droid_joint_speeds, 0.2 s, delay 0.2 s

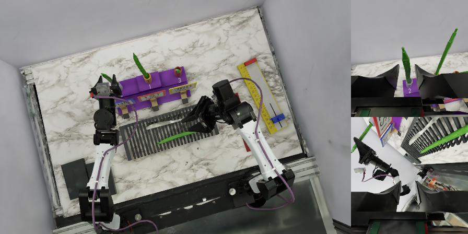R joints 12 96 92 -64 -42 72, 318 -94 256, 13 72 -68, -75 -38 -54, 44. L joints -16 112 75 36 -7 -4, 574 159 228, 99 -16 -1, -16 -99 5, 45. Camera 236 -21 1342, 11 -3 -99, -27 -96 0

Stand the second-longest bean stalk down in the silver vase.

[0.00, 0.00, 0.00, 0.00, 0.00, 0.00, 0.51, -0.03, -0.42, -0.43, -0.01, -0.02, 0.00, 0.49]
